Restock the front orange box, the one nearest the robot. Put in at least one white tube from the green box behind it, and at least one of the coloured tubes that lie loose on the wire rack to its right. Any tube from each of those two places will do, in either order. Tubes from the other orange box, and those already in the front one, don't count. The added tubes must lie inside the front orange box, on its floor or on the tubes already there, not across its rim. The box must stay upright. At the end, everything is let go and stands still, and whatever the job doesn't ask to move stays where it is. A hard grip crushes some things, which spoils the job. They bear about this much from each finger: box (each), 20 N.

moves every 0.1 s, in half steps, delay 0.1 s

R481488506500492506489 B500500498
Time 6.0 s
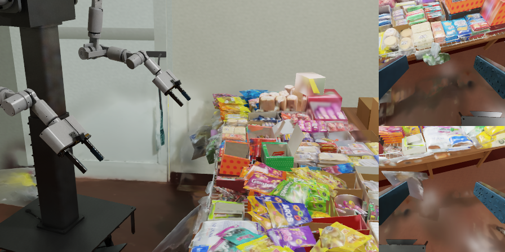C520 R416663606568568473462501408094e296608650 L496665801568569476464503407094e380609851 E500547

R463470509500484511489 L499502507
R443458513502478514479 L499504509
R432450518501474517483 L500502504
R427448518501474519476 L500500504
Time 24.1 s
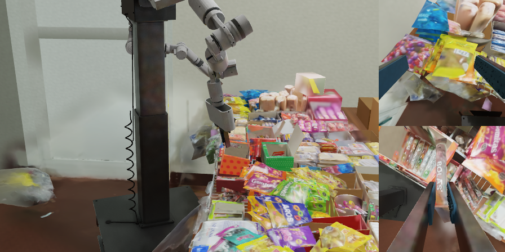C520 R538672674521597514543504410014e522556606 L544666905567570525533503406094e424604867 E500547

R526460552503466497490
R516476530501482496490
R506494508
hold
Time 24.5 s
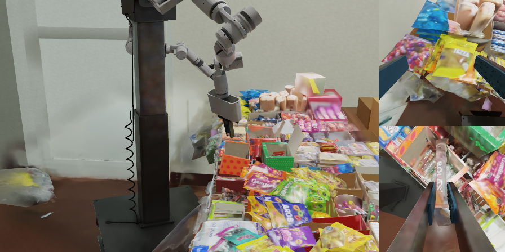C520 R541666683520596520559504419014e529552609 L544666905567570526533503406094e424604867 E500547

hold
hold
R501506504503484499490
R503514509503470499490
R507516511501468496490
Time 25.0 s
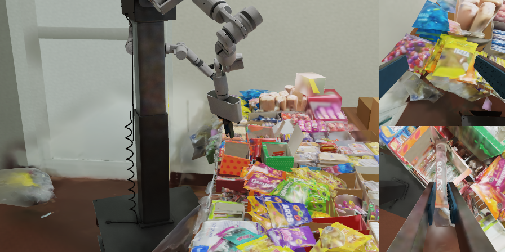C520 R542667684518596523568504427014e530551609 L544666905567570526533503406094e424604867 E500547

R507516511503468497490
R505516512503466497490
R507516511503466497490
R505516510503468497490e528488517
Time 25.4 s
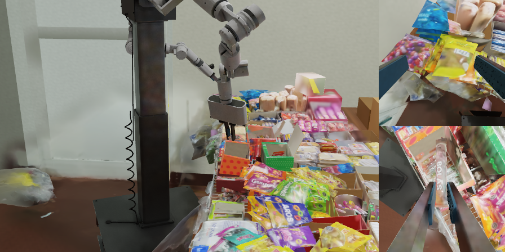C520 R543671686515595528583503445014e533550610 L544666905567570526533503406094e424604867 E500547

R507518513503468497490
R507518513503466497490
R505518512503468497490
R505518510503468497490
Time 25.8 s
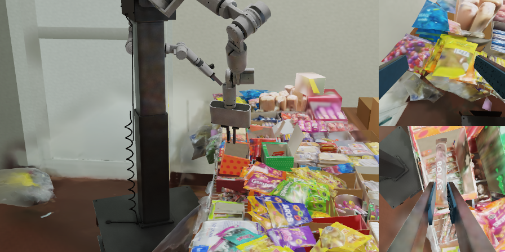C520 R544675688509594533595502468014e539548615 L544666905567570525533503406094e424604867 E500547

R505518510503466497490
R505520510503480497490
R500524506
R500526506500498500490
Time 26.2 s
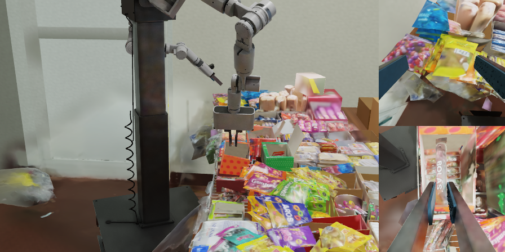C520 R546679690505593536599500486014e546547622 L544666905567570526533503406094e424604867 E500547

R501526503
R499526502
R497528501
R499524502
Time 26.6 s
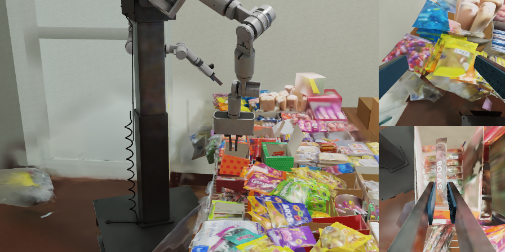C520 R546685690505593536599500487014e547551626 L544666905567570526533503406094e424604867 E500547

R499522502
R497526501
R497528501
R497524501
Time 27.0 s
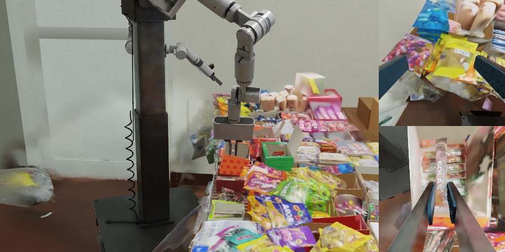C520 R546691690505593536599500487014e548555631 L544666905567570526533503406094e424604867 E500547

R497522501
R498526499
R497524501
R499518502
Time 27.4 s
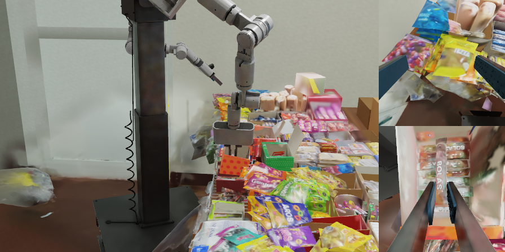C520 R546696690505593536599500487014e549558635 L544666905567570526533503406094e424604867 E500547

R499518502
R497510501500498500514
R497502501500498500512
R500500500500500500507
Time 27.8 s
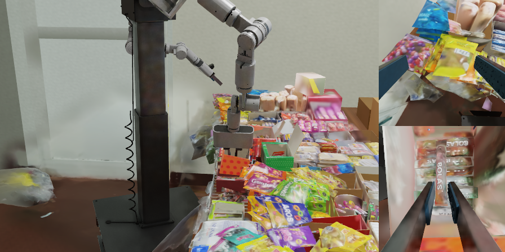C520 R546699690505593536599500488022e550559638 L544666905567570526533503406094e424604867 E500547

hold
hold
hold
R502476501
R504450501
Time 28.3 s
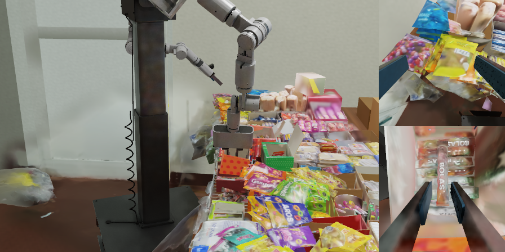C520 R545697691504593537599501488026e550557637 L544666905567570526533503406094e424604867 E500547

R525430502499494496500
R538418506501490492500
R559428512501490490500
R577440516499488489500
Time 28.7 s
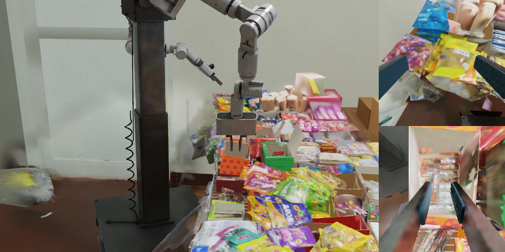C520 R552682691506593537600496493026e554545635 L545666905567570525533503405094e424604867 E500547

R583442522499488491500
R584444520500488492500
R587442523501486490495
R583444522499486489495
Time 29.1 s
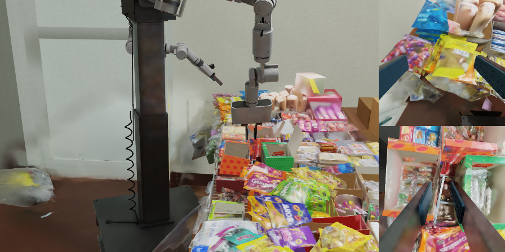C520 R569670695509592537599490501024e564529651 L544666905567570525533503406094e424604867 E500547

R574450519501488490500
R562458515500490492500
R532476510499494496500
R507494504
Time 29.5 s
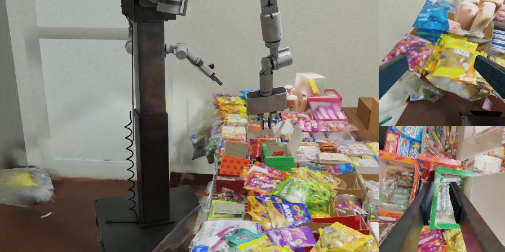C520 R582662699512592538599484507022e568520663 L544666905567570526533503406094e424604867 E500547

hold
hold
hold
R504510501
R508522502
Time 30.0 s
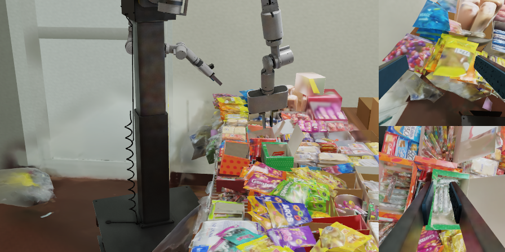C520 R583662699512592538598484508022e568520665 L544666905567570526533503406094e424604867 E500547

R508526502
R508526501
R510526501
R510526501
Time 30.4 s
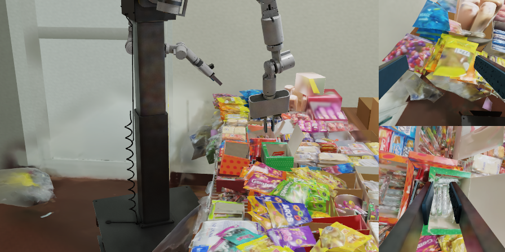C520 R585668700512592538598484508022e568525668 L544666905567570526533503406094e424604867 E500547

R508526502
R508526502
R508528501
R508526501
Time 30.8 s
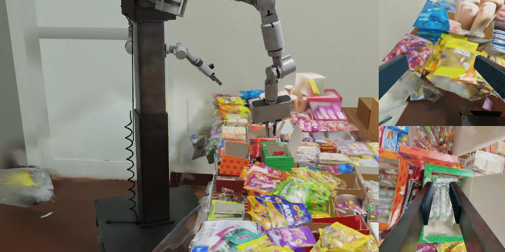C520 R588673700512592538598484508022e567531670 L544666905567570526533503406094e424604867 E500547

R506522502
R505522504
R505526506
R505526506
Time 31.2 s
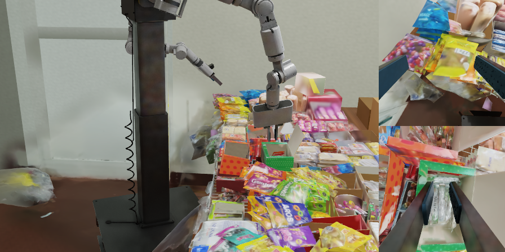C520 R589678701512592538598484508022e566537673 L544666905567570526533503406094e424604867 E500547

R505526506
R504526508
R503524509
R501522509
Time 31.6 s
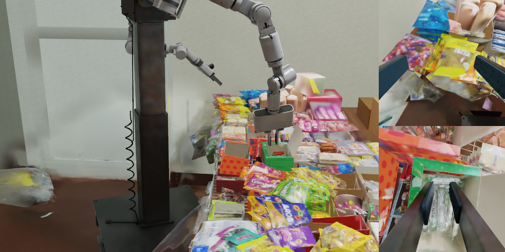C520 R591684702512592538598484508022e565543675 L544666905567570526533503406094e424604867 E500547

R500520506
R499512504
R501510504
R502514507
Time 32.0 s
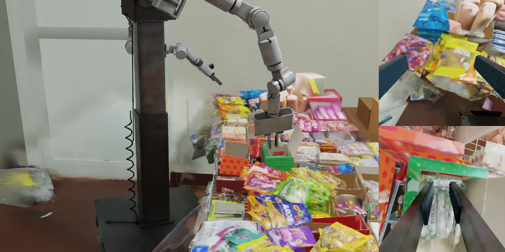C520 R591687703512592538598484508022e564546676 L544666905567570526533503406094e424604867 E500547

R500514506
R500512506
R501512504
R501510504
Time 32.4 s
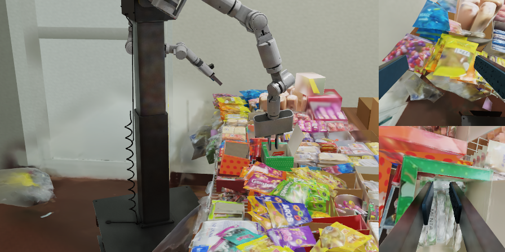C520 R591690705512592538598484508022e562550678 L544666905567570526533503406094e424604867 E500547

R499510504
R499506502
R499506502
R501506503
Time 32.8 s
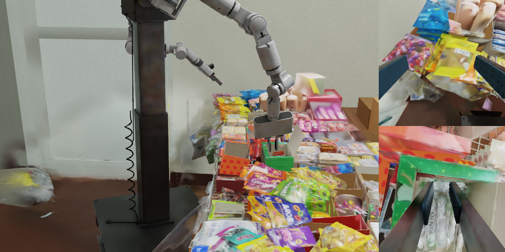C520 R591691705512592538598484508022e562551678 L544666905567570526533503406094e424604867 E500547

R501506503
R501506503
R499506502
R499506502
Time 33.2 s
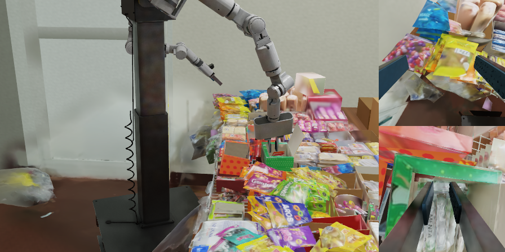C520 R592692706512592538598484508022e561553679 L544666905567570526533503406094e424604867 E500547

R499504502
R499504502
R501504503
R501504503
